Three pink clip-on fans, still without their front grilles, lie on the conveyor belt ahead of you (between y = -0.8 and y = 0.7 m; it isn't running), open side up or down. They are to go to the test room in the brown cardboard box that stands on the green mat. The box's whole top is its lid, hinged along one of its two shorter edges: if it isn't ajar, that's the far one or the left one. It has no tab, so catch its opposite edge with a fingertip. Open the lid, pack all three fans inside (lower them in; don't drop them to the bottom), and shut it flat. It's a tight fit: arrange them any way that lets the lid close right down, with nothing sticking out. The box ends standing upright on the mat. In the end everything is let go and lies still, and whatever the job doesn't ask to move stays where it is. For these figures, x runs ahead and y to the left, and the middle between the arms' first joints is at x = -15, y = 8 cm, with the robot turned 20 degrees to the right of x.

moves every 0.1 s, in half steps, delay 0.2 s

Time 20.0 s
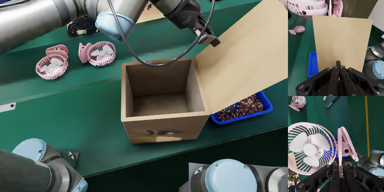C558 R596566359509599506507505400009 L543595351572569492501488401000

R367452485504526500492 L368564550478440518492
R354496478502518504492 L368566550479438515493
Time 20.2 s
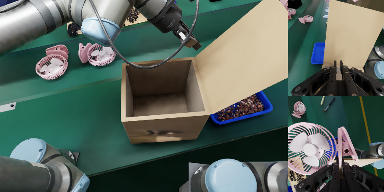C558 R587556359511599508495508400009 L531600356567574500520481404014

R354518474500512504492 L369562551480438513493
R358544469498510505492 L367564552479438511500
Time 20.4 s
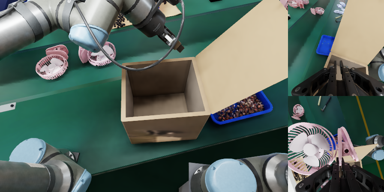C558 R574553358511599508488509401009 L519606360562578507539477411010

R359548471497512508492 L369564551480436508500
R364560471496518509492 L369564551479434506500
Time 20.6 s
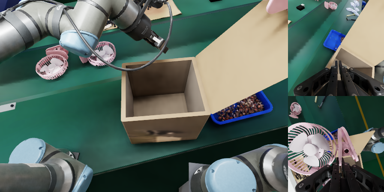C558 R561555355510599508484509402009 L507612365557581514556473422007

R364564471496522509492 L369564551478434505500
R371578472494530510492 L368562554477434503505
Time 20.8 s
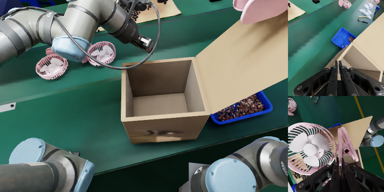C558 R549559352508599507479508402009 L495618370552583519572470437007

R375586472494536510492 L368564554475432504505
R387600473490546512492 L369562556475430504506
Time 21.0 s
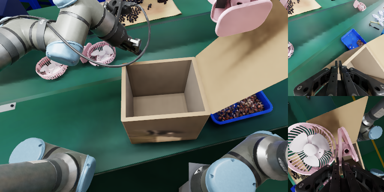C558 R537565350505600505472506404009 L483623375546586524583467456007

R393606472489550513492 L370560558474432502500
R394608473487554514492 L369556560474434502500
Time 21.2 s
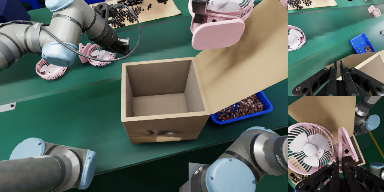C558 R526573347502600502460503408009 L471629380540588526591466477012

R391604475486552512492 L367554561474434502500
R386596475487550509492 L369548565477436503500
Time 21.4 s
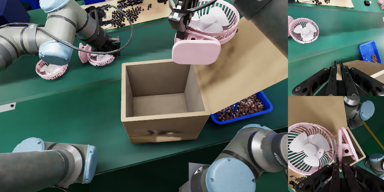C558 R516583345498600498446498416009 L460634386533590527594465500013

R386592475487546509492 L371546568478436505500
R406570479490536507492 L370542571479438506505
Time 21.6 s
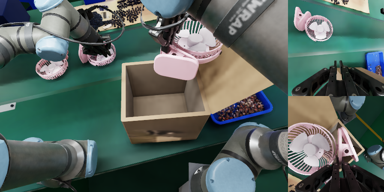C558 R506592343494600495433492427009 L447639391527593526592467522013

R427552486491526505492 L370540571479438506505
R462524492495512503492 L368538572479440506506
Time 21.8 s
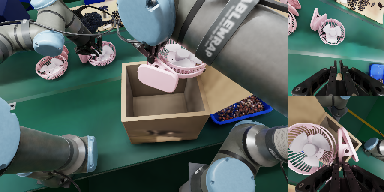C558 R496600340490599492423487437009 L436643398520595524586471542013

R485514497496506502492 L371536573480440508500
R499504498 L370536576480440510500
